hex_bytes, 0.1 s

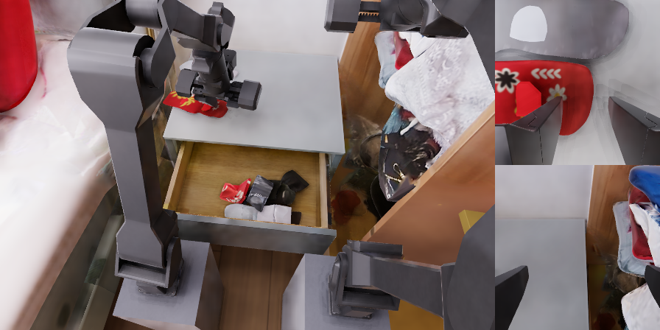R 207 264 442, 9 64 76, 99 -1 -11, 86. L -59 531 521, 8 97 25, 96 -1 -27, 34. Camera 879, 0 84 55, 100 0 0

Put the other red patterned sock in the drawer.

80080080080080080000E7FB7FF811800800800A0C
